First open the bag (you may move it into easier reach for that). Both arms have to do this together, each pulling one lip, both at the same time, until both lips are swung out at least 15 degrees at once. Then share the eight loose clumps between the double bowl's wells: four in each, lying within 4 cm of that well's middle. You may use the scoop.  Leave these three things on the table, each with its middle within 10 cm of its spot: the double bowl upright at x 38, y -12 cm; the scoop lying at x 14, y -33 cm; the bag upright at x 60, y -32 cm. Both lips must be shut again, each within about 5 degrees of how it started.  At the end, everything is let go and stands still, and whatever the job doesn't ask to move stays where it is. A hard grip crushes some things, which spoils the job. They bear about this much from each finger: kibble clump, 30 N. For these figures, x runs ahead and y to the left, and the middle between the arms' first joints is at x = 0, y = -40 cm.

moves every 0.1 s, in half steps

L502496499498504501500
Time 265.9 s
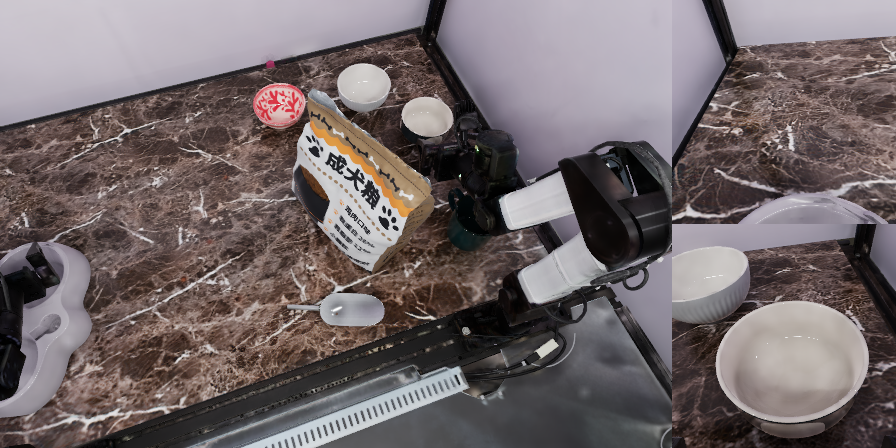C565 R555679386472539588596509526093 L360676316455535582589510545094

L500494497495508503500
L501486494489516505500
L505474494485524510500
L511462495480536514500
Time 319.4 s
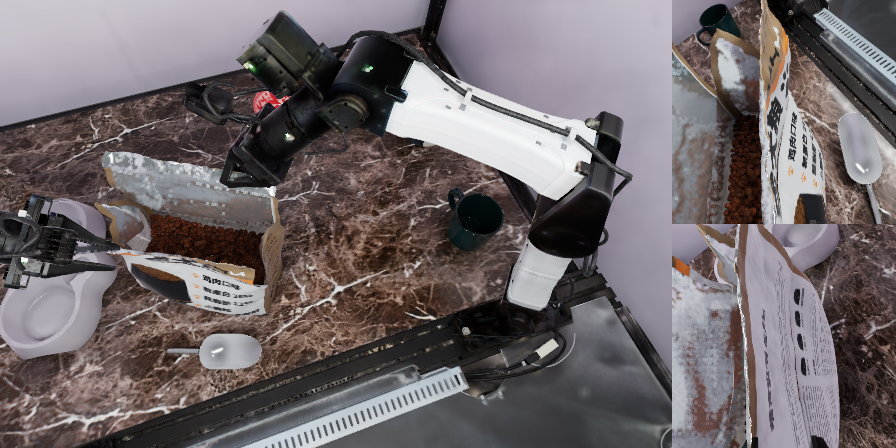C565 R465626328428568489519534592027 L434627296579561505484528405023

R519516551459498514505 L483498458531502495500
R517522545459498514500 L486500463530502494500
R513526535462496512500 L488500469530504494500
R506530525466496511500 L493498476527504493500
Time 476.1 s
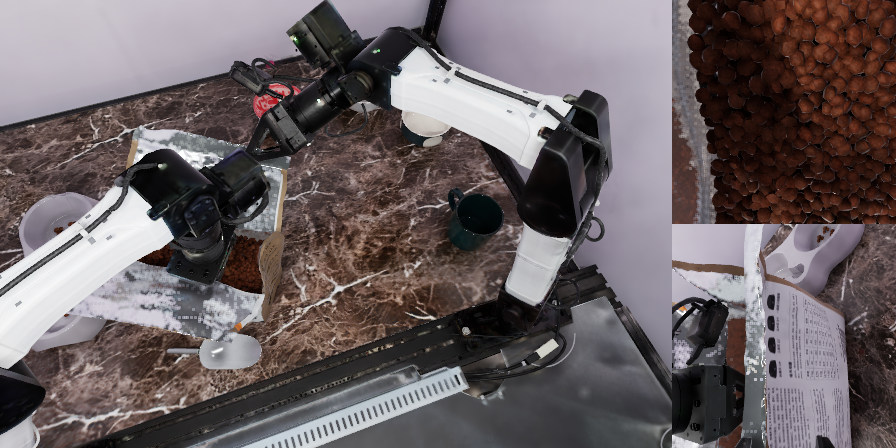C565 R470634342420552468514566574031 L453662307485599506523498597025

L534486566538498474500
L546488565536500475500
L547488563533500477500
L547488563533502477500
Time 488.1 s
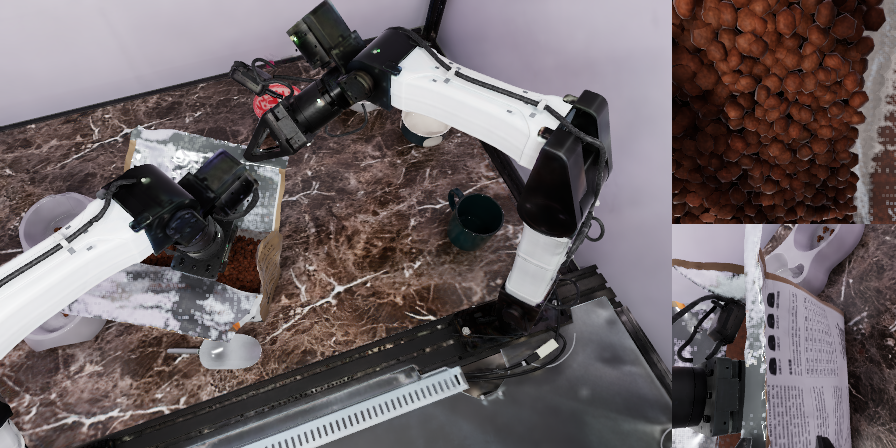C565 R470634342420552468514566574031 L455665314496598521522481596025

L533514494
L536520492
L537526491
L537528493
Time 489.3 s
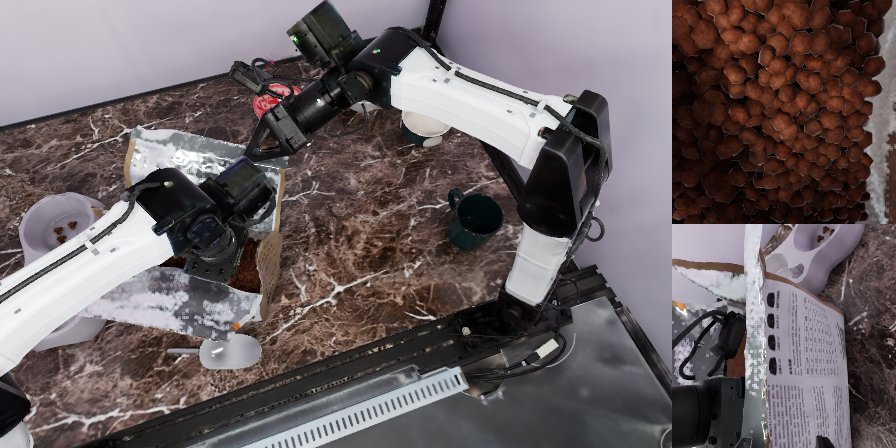C565 R470634342420552468514566574031 L459667313493598519522483596025

L512500504
L510498503
L507498503
L504498502
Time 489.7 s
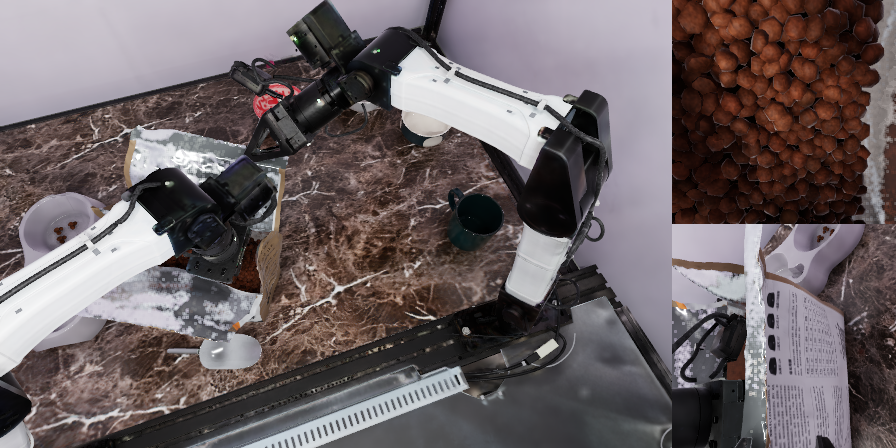C565 R470634342420552468514566574031 L460667313495598519522482596025

hold
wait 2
L497504500
L497506500
L497506500501500502495
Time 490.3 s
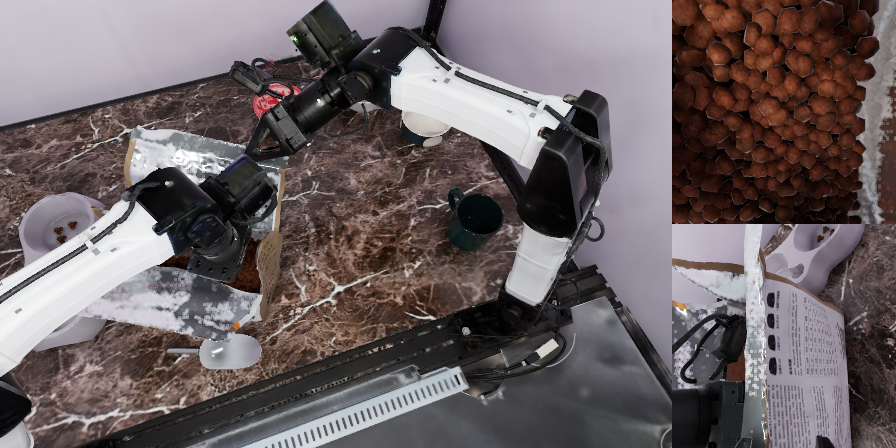C565 R470634342420552468514566574031 L460667314496598520522481596025

L496506498500500503495
L495506496500500503495
L495506496500500503495
L495506496500500503495
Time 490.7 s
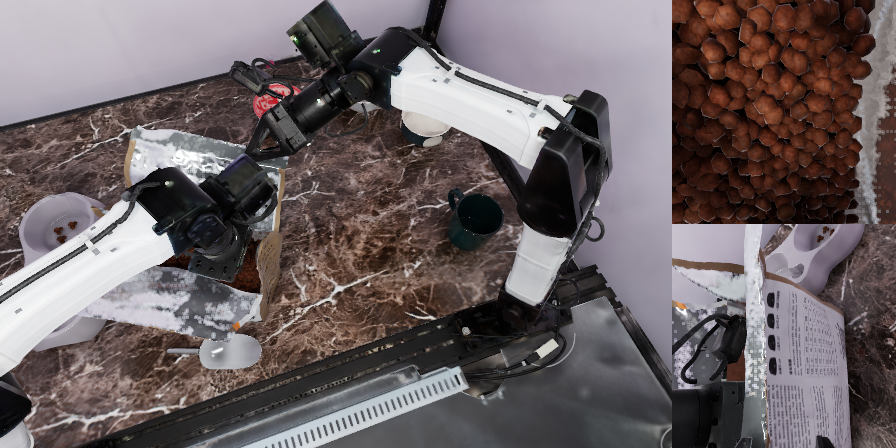C565 R470634342420552468514566574031 L461667314496598520522481596018

L495506496498500504495
L494506495498500504495
L494506495498500504495
L494506495498500504495
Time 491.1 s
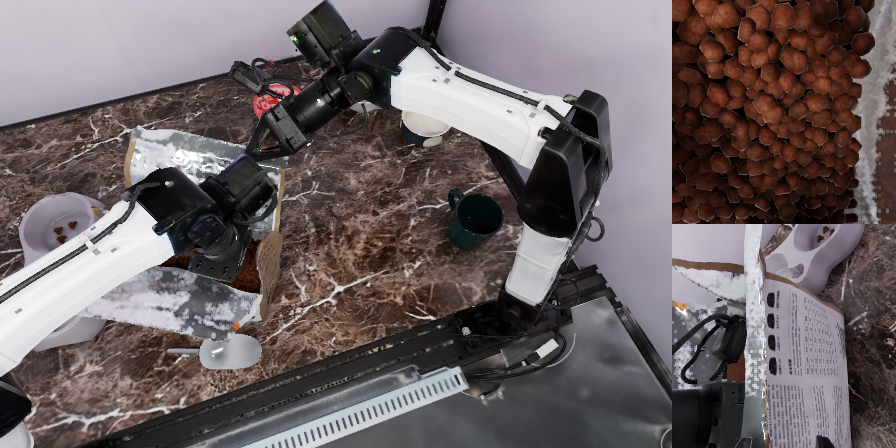C565 R470634342420552468514566574031 L461667314496598520522481596016

L494506495498500504508
L495506496
L493506497
L493506497
L493506497
L495506496
L495506496
L495504496
L495504496
L495504496
L495504496
L495504496
L493494497498502501500
L493482497498506501500
L493450493500508500500
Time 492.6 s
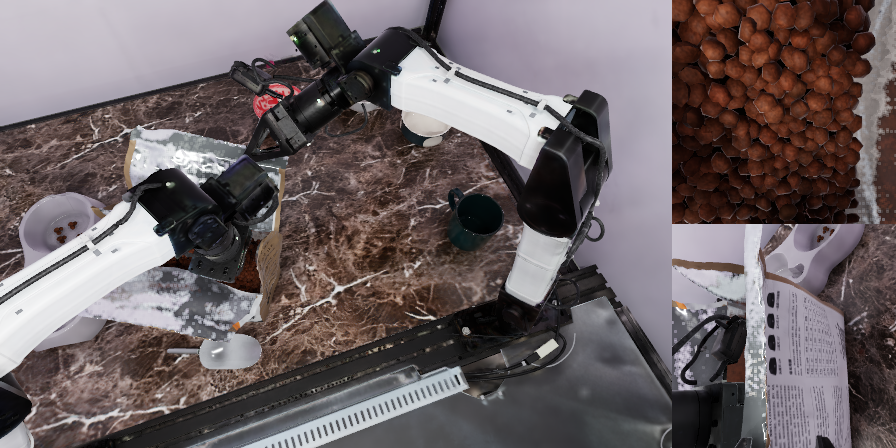C565 R470634342420552468514566574031 L461667314496598521522481596016

L492416489500510500500
L488376484504510495500
L494344492514508488500
L474340491518504485500
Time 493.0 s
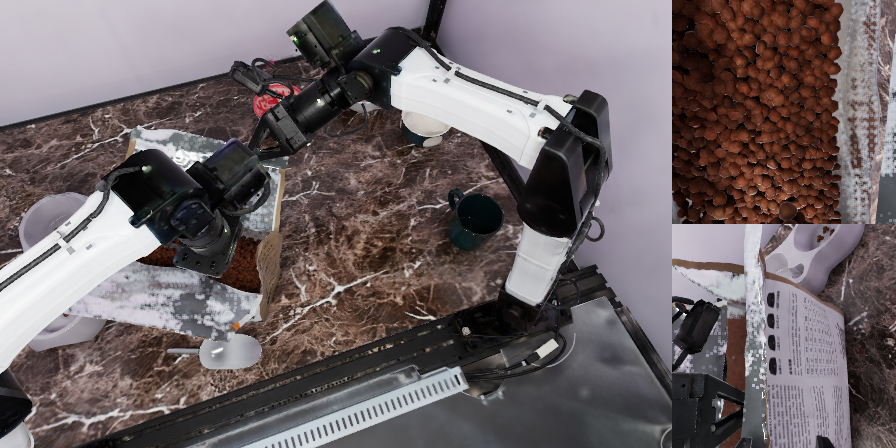C565 R470634342420552468514566574031 L459655312495598520524482595016

L453338492523500481500
L422350496526498482500
L433376503525498483500
L419384513526496482500
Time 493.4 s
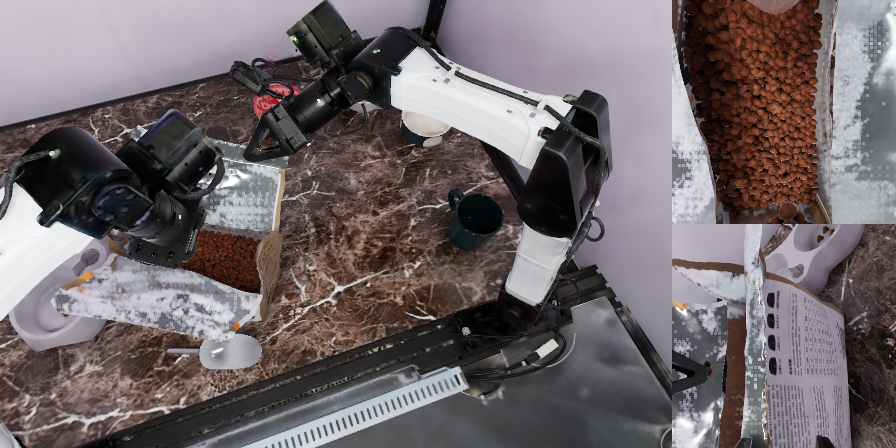C565 R470634342420552468514566574031 L450640311499597526521475595016

L418414512519500489500
L412436511514502492500
L407444507513504494500
L407458500508506494500
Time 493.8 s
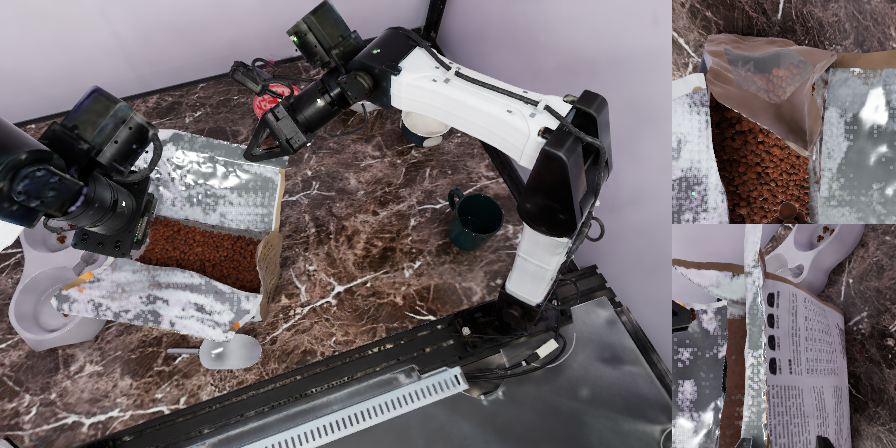C565 R470634342420552468514566574031 L435635312497596527518474595016

L412468493504510495500
L418476492501510494500
L424488490498512494500
L428498485495512496500
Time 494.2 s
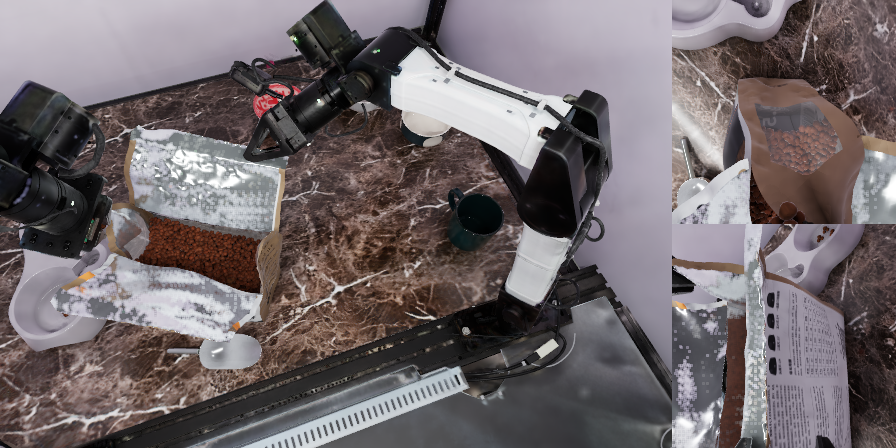C565 R470634342420552468514566574031 L421637310494598520519481596016

L429502482494512495500
L455490488500512493500
L456494489501510494500
L452500487501510494500
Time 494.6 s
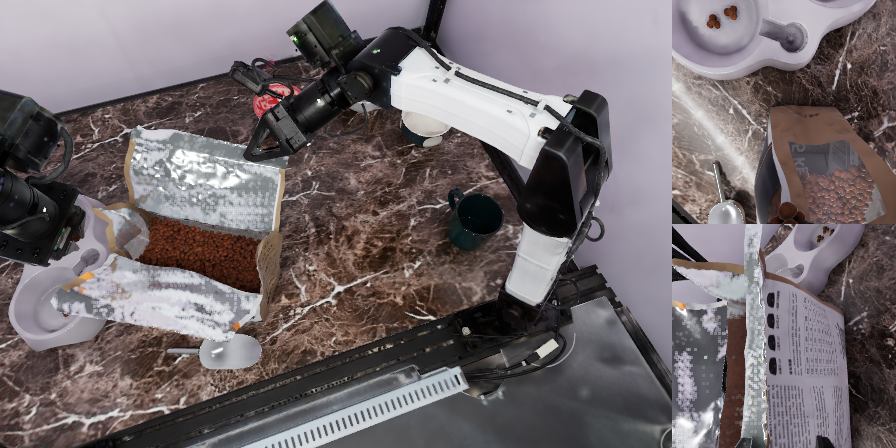C565 R470634342420552468514566574031 L410642307492599511520491597016

L438510485497510495500
L434520490501508494500
L442528497505508494500
L451534500508510494500
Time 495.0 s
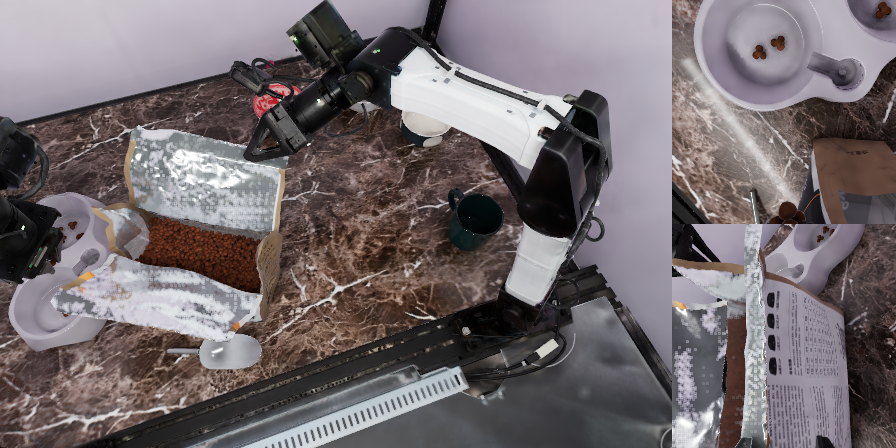C565 R470634342420552468514566574031 L399651301490600498520503598016

L459536512514510492500
L461542520519508492500
L460548523521508492500
L476524532524508493500
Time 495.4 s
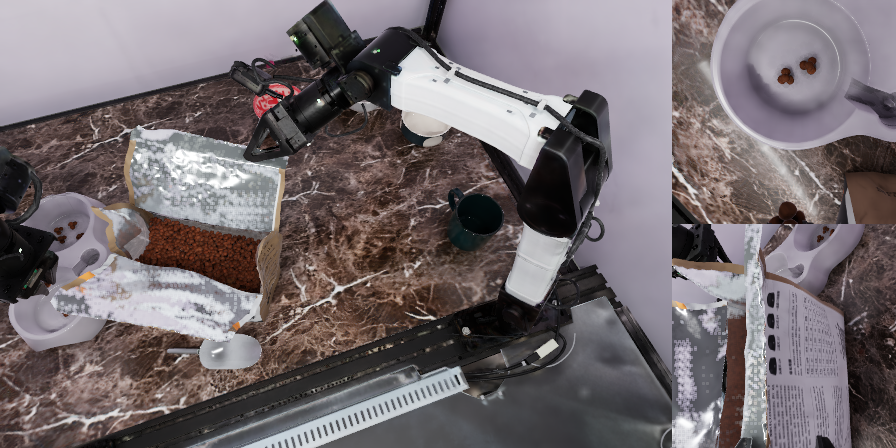C565 R470634342420552468514566574031 L392662297491599492521509597016

L477522536525508494500
L473526538525506494500
L464542528521506495500
L469528532521504495500
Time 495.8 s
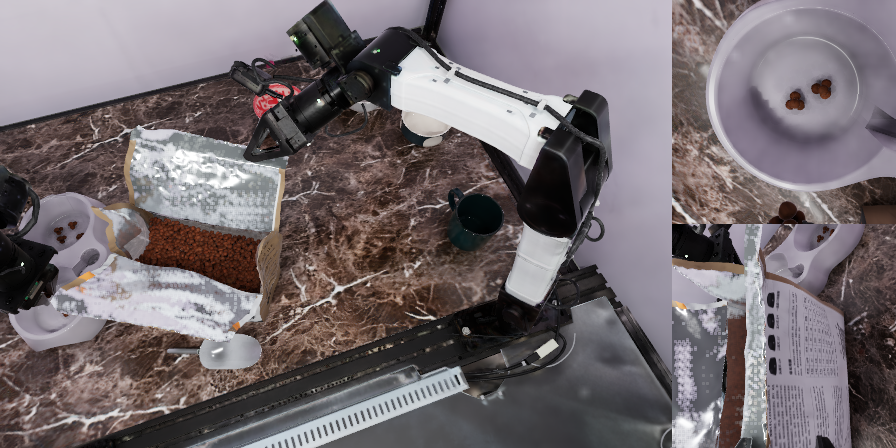C565 R470634342420552468514566574031 L387671295491599491522511597016

L472522537524506496500
L476516542525506497500
L477522536522506497500
L477516536522504497500
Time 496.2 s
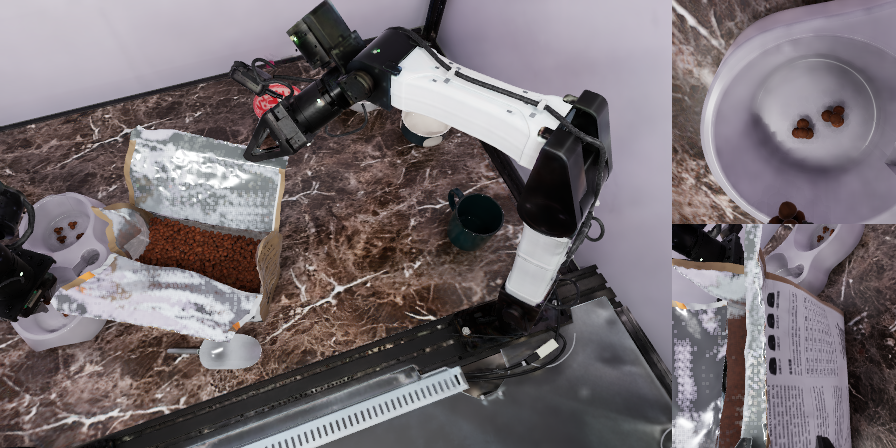C565 R470634342420552468514566574031 L383677294492599492523510597016

L479512539522504497500
L484506540520504498500
L488502538519504496500
L489502537518504497500
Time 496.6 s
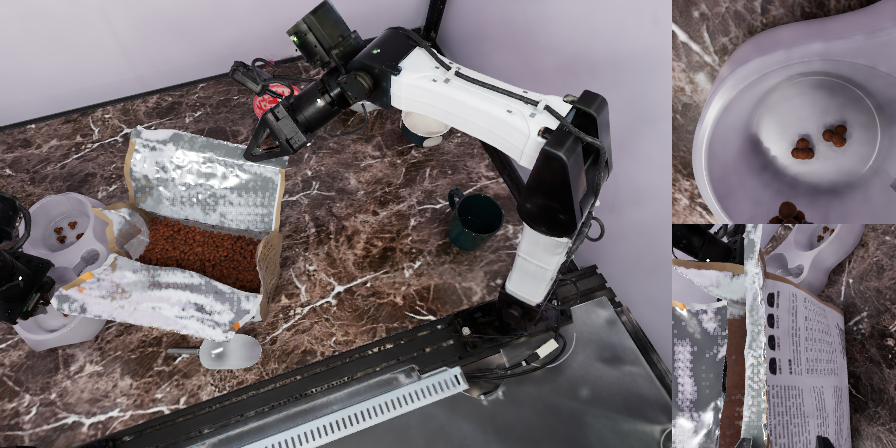C565 R470634342420552468514566574031 L381680295492599494524508597016

L488504535516502498500
L487506534515502497500
L487504534515502497500
L489500532516502498500
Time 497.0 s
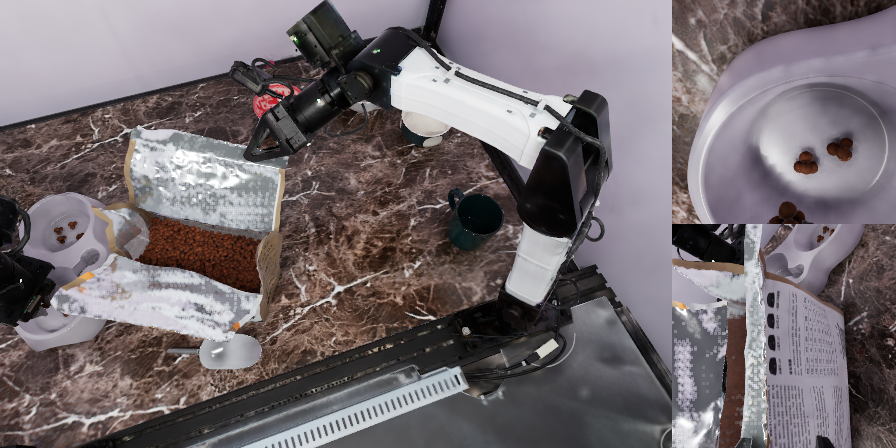C565 R470634342420552468514566574031 L380683294492599493524508597016

L493494535516502498500
L495490535516502498500
L495488535516502498500
L494488533516502498500
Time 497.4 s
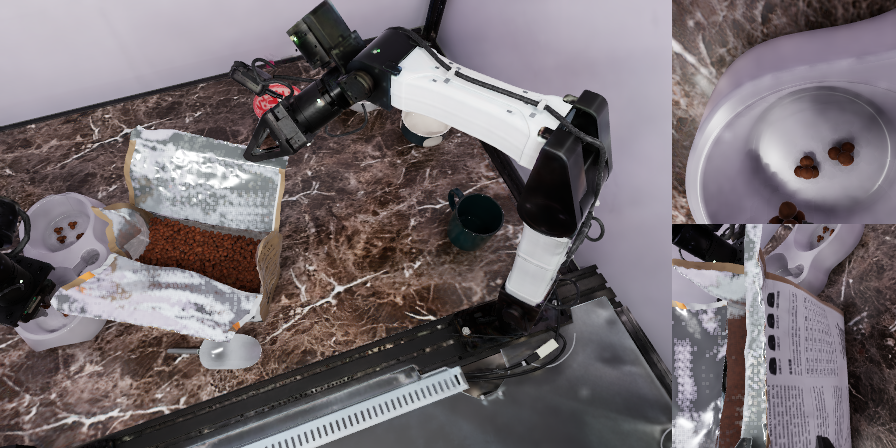C565 R470634342420552468514566574031 L379684295492599494524508597015

L494488533516502498500
L496488532515502497500
L498488526512502499500
L499488520509500499500
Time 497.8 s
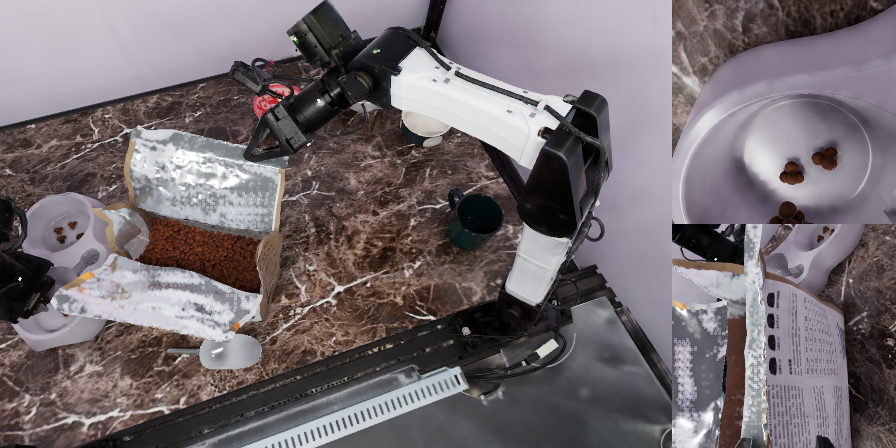C565 R470634342420552468514566574031 L379684297493600498525504597015

L500488514507500500500
L498488511
L500490507
L500492503
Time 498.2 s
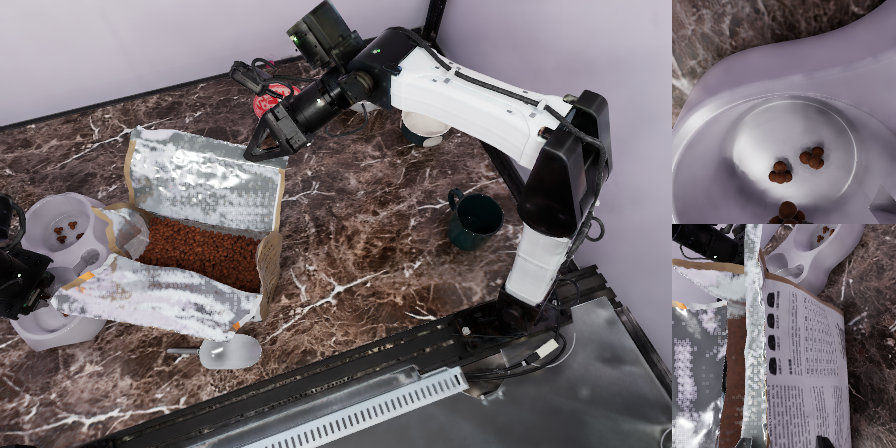C565 R470634342420552468514566574031 L379683299493600500525502597015

L500494500
L499496498
L499496498
L499496498
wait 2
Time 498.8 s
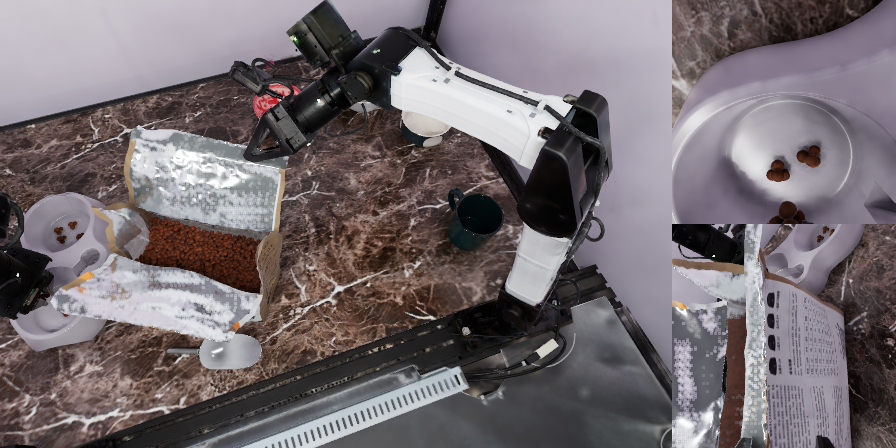C565 R470634342420552468514566574031 L379682299493600501525501597015

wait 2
L487516495
L474530491
L465544488
L462558485
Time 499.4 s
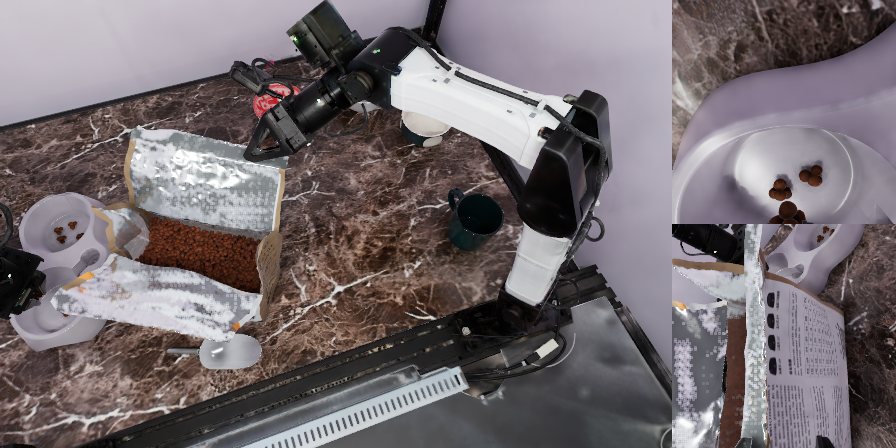C565 R470634342420552468514566574031 L375683299492600503523499597015

L480570485494504499500
L496576491494506499500
L505572494493506497500
L510564493494504499500
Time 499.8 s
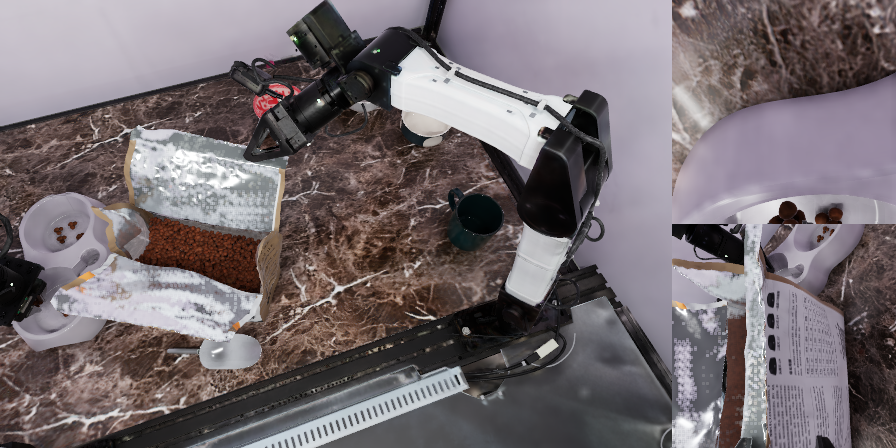C565 R470634342420552468514566574031 L372690298492600502523500597015

L508546494
L509536491
L509532489493504497500
L510530486493504497500
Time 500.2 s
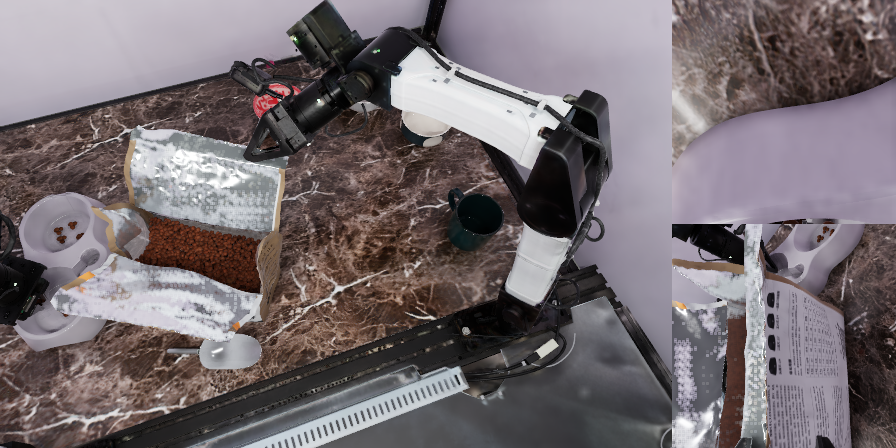C565 R470634342420552468514566574031 L371692299492600504523498597015

L510530483490504497514
L510528483490502497513
L509516491494502499509
L506506498
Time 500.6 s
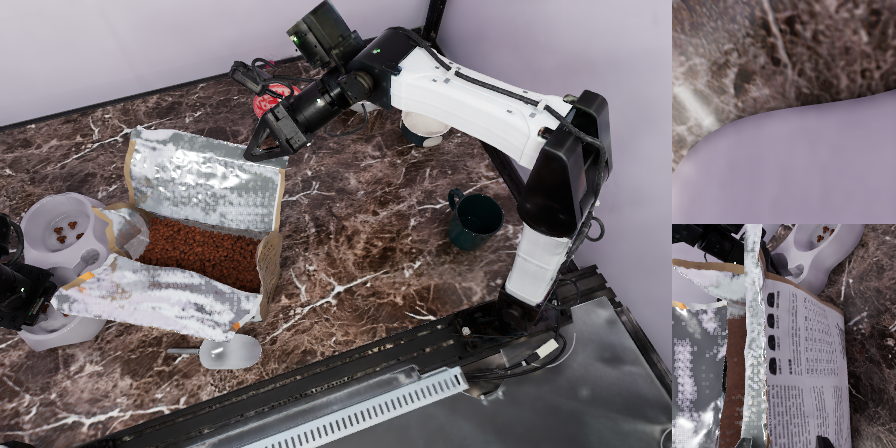C565 R470634342420552468514566574031 L373696297493600500524502597028

hold
hold
L500482500
L503466500
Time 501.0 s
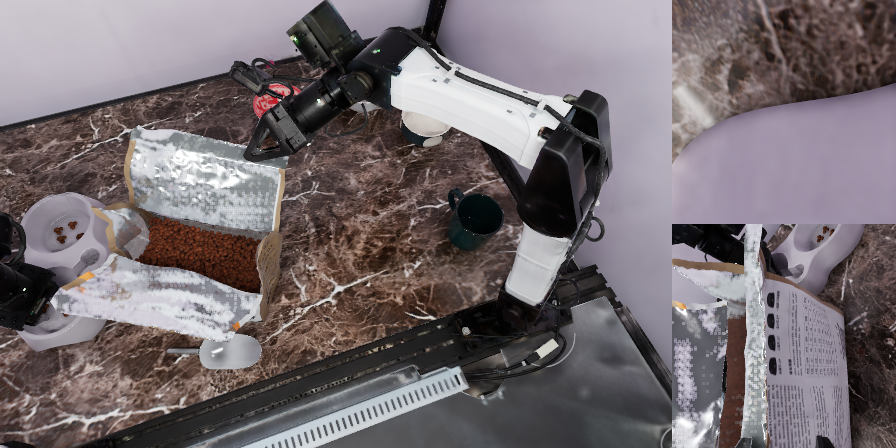C565 R470634342420552468514566574031 L373696297493600500525502597028

L511426502
L516386506
L529350516507498500500
L541336513509496499500
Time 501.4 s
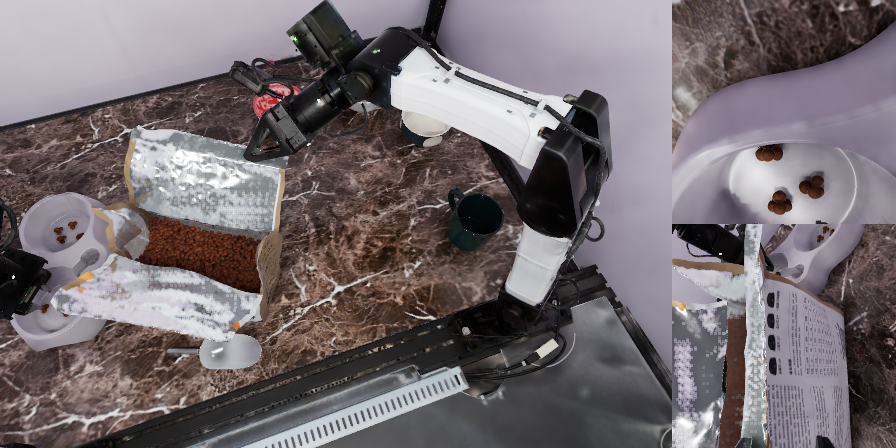C565 R470634342420552468514566574031 L376682300492600503527499596028

L541374496503494498500
L537414484497494495500
L520454476493492497500
L511472480493492497500
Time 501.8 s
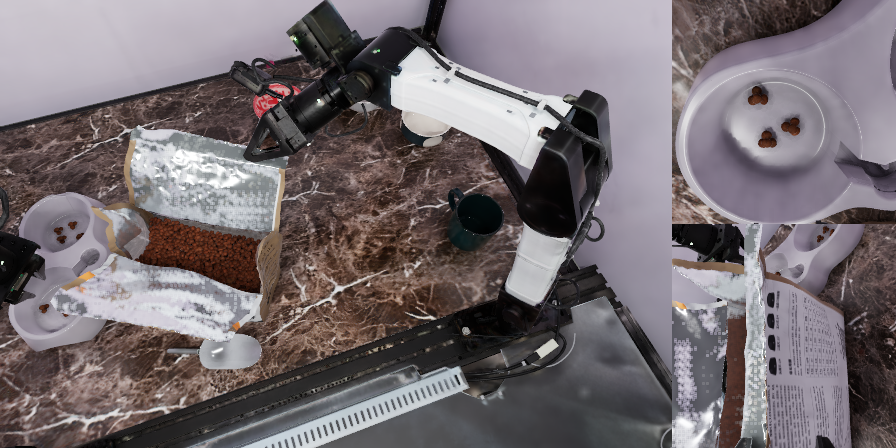C565 R470634342420552468514566574031 L381671300493600503528499596028

L503476490499494498500
L500476497502494499500
L501476502503494500500
L500476503504494499500
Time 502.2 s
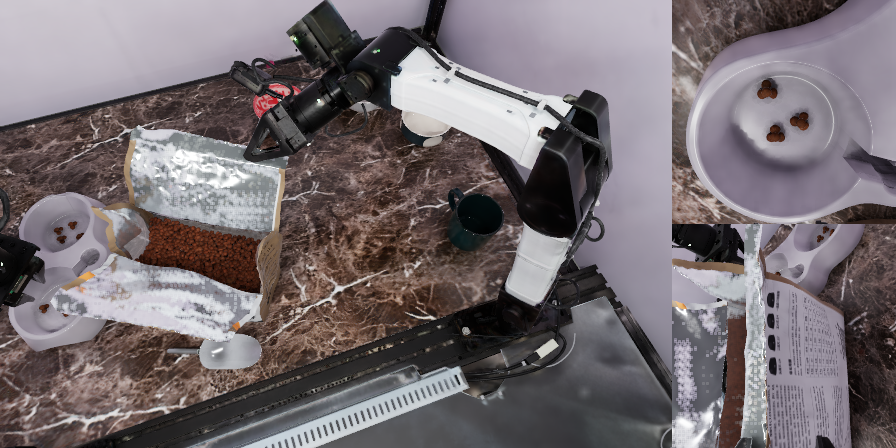C565 R470634342420552468514566574031 L381671299494600502526500596028

L500478503
L500486500
L500490497
L499494498
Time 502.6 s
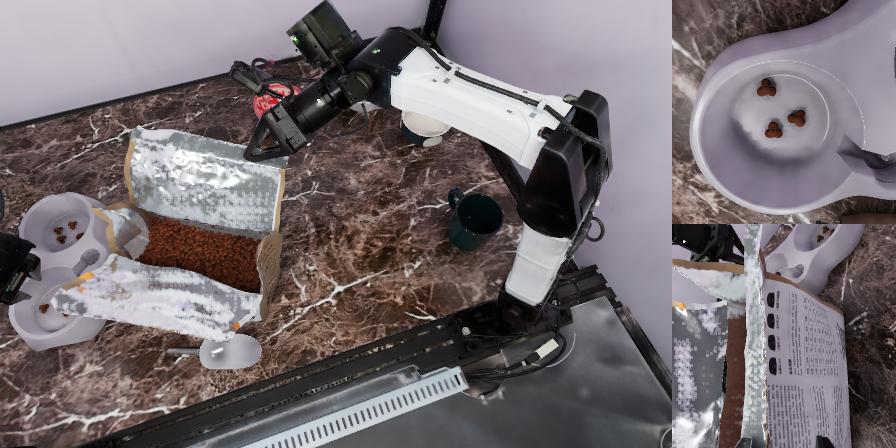C565 R470634342420552468514566574031 L381669299493600503525499597028

hold
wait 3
L486528500499490506500
L474556498500480510500
L474558498500480510500
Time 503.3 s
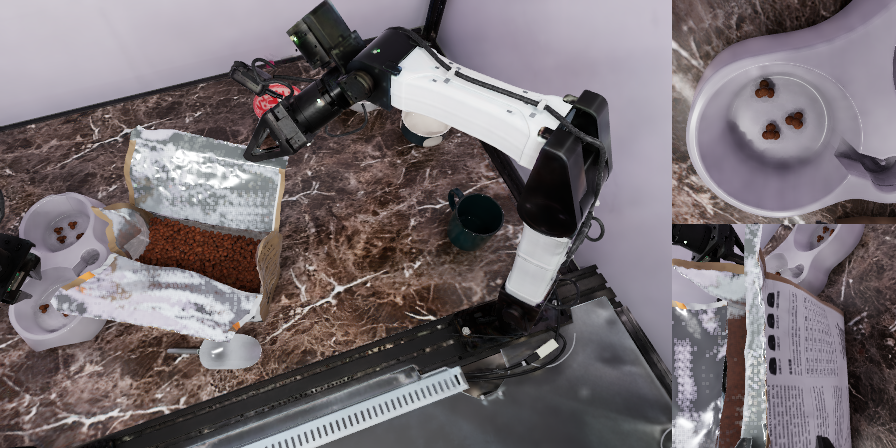C565 R470634342420552468514566574031 L381670299493600503521498598028

L467574491496476512500
L463572497498474514500
L461578496496474515500
L468566496495480513500
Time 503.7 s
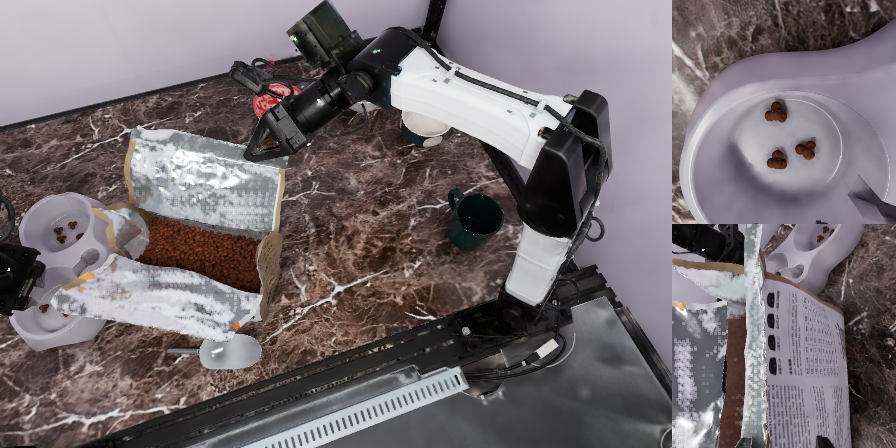C565 R470634342420552468514566574031 L378678299489599502511499599028

L470560496495482511500
L472554495495484511500
L474554491495484511500
L476554487492486510500
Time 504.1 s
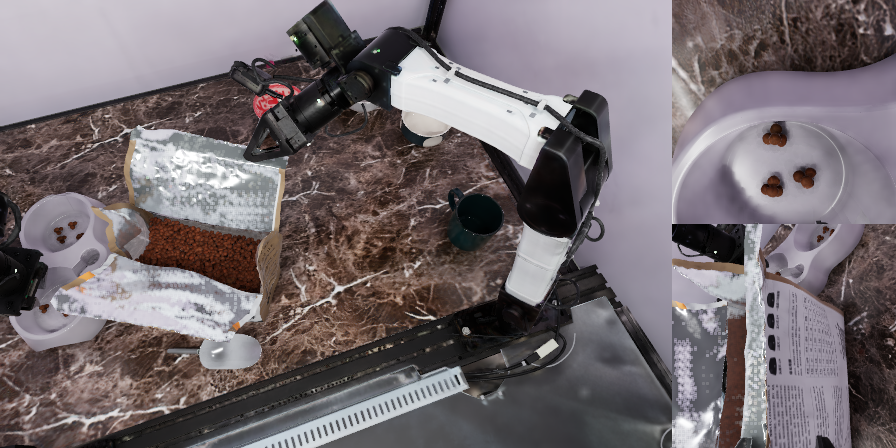C565 R470634342420552468514566574031 L376682299486599502505498600028

L478550486494488509500
L478548489494488509500
L478546486493488507500
L478546486491488509500
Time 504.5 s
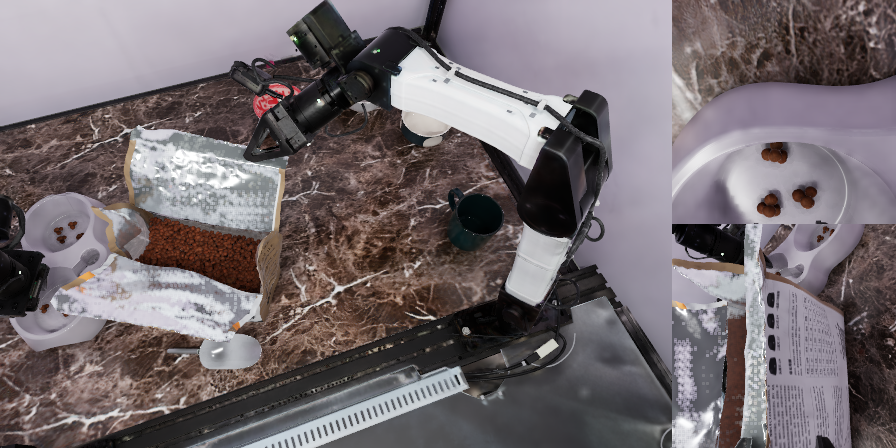C565 R470634342420552468514566574031 L374685300484599502500498600028

L481544484491490509500
L483538483490494507500
L486534483492496506500
L488530484492496506500
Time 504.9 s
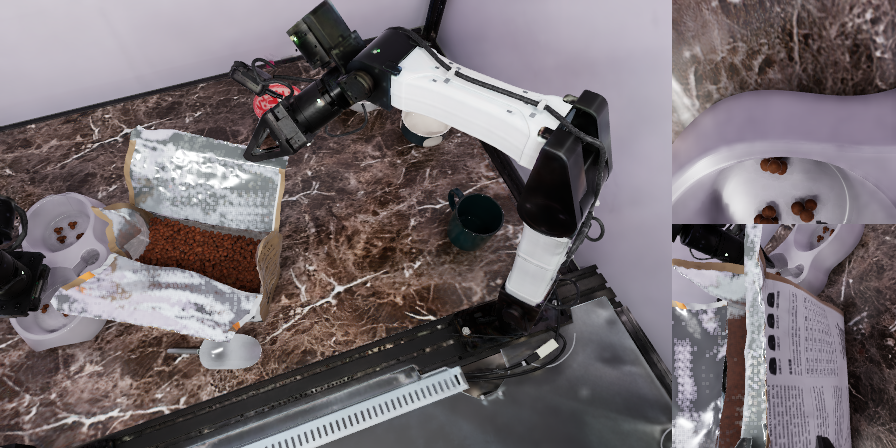C565 R470634342420552468514566574031 L373686300483599502498498600028

L487530482492496506500
L489530481491498504500
L489530481491498504500
L490524482491498504500
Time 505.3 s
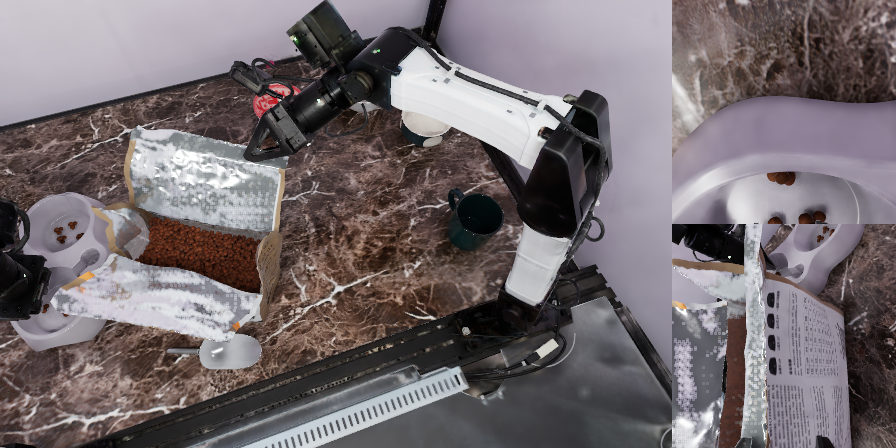C565 R470634342420552469514566574031 L373689298482598499497500600028

L493514490
L496504498
hold
hold
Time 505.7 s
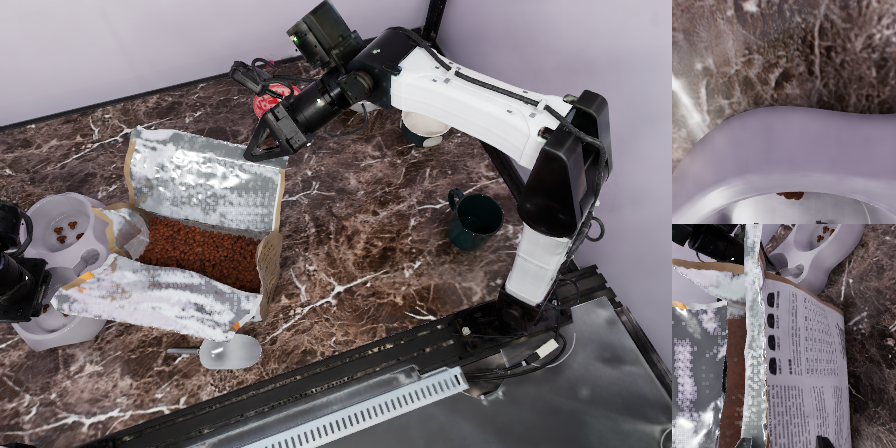C565 R470634342420552469514566574031 L372690298480598498497501600028

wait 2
L502510499
L503518500
L501518502
L501520504
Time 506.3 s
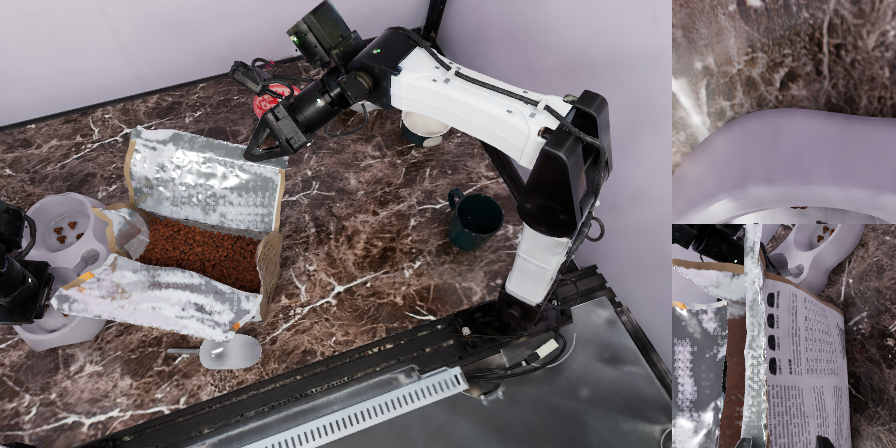C565 R470634342420552469514566574031 L372692297480598497497503600028

L499516506
L499518506
L501514504
L499516506
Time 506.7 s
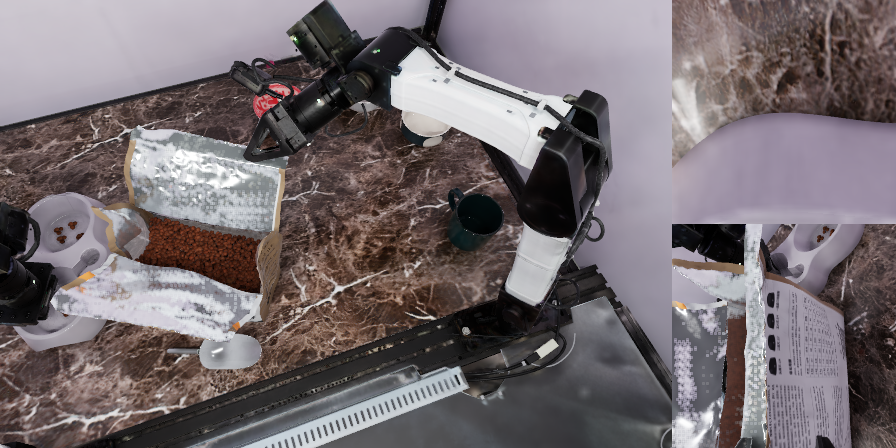C565 R470634342420552469514566574031 L372695297480598497497502600028

L499516506
L499512506
L498508504
L498502504
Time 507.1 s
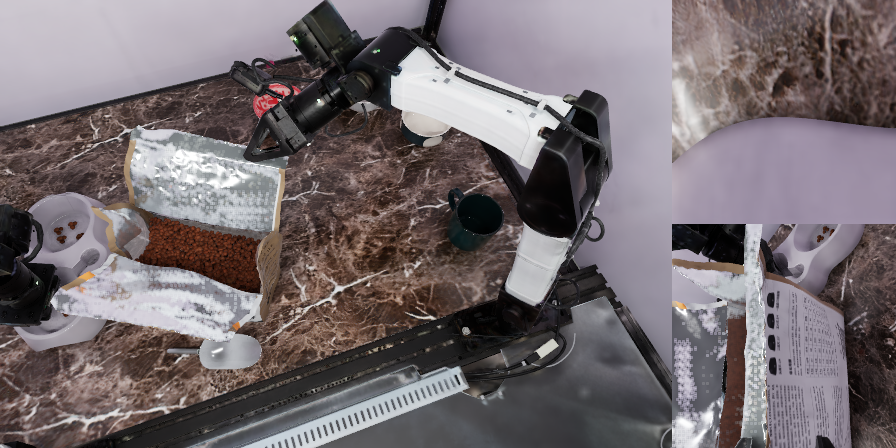C565 R470634342420552469514566574031 L372696298480598497496502600028

hold
hold
L500500500502502499495
L500500500502502499495
